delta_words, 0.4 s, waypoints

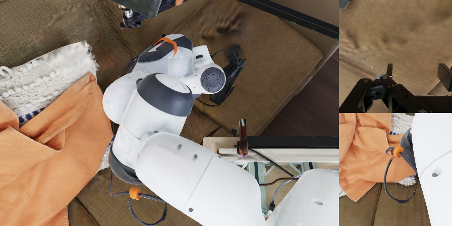R 88 1202 624, -9 85 52, -50 42 -76, 67. Camera 1424, 0 93 36, 100 0 0

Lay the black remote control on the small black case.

R left 82 up 1 near 56 tipnear 7 ccw 24 tipleft 7 close 6
